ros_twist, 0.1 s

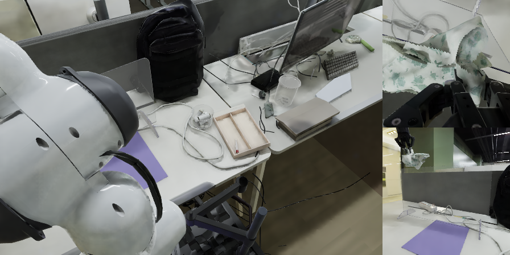R 569 219 506, 36 9 -93, -32 95 -4, 26. Camera -211 -25 981, 58 -33 -75, -50 -87 0

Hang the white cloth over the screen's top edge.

twist: {linear: {x: 0.021, y: 0.002, z: -0.040}, angular: {x: 0.00, y: -0.13, z: -0.02}}
gripper: {position: 0.000}
